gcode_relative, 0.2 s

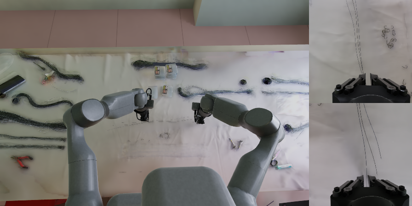R 520 -288 12, 0 1 -100, 99 -16 0, 12. L 521 25 70, -3 -20 -98, -99 12 0, 13. Camera 58 22 1312, 42 -3 -91, -3 -100 2

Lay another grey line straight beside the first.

T1 G91 G1 X0.6 Y0.0 Z-1.0 A0.0 B-0.2 C-0.1 S5.7
T2 G91 G1 X0.0 Y0.0 Z0.0 A0.0 B0.0 C0.0 S13.0
